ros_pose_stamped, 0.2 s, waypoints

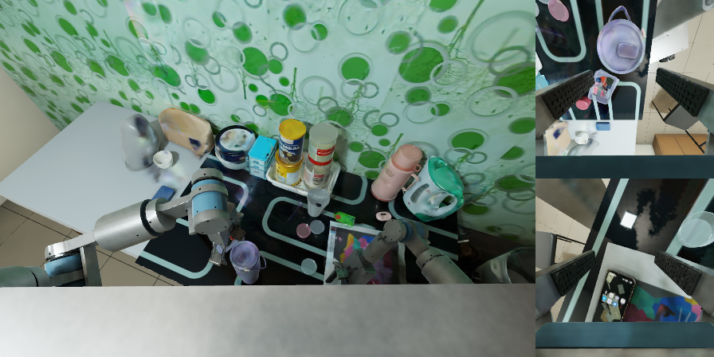R 217 -220 190, -31 34 -89, 95 10 -29, 92. L 317 110 403, 0 0 -100, -94 35 0, 92. Base. Camera 55 -2 1149, 57 0 -82, -1 -100 0
right_pose: {position: {x: 0.2168, y: -0.2196, z: 0.1905}, orientation: {x: -0.670, y: -0.704, z: -0.017, w: 0.234}}
right_gripper: {position: 0.0920}
left_pose: {position: {x: 0.3171, y: 0.1095, z: 0.4031}, orientation: {x: 0.570, y: -0.822, z: -0.002, w: 0.001}}
left_gripper: {position: 0.0922}
base: {forward: 0.0000, left: 0.0000, turn_left: 0.000}

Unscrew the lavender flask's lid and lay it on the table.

right_pose: {position: {x: 0.2285, y: -0.1659, z: 0.1919}, orientation: {x: -0.641, y: -0.708, z: -0.076, w: 0.287}}
right_gripper: {position: 0.0934}
left_pose: {position: {x: 0.3170, y: 0.1097, z: 0.4030}, orientation: {x: 0.571, y: -0.821, z: -0.002, w: 0.001}}
base: {forward: 0.0000, left: 0.0000, turn_left: 0.001}
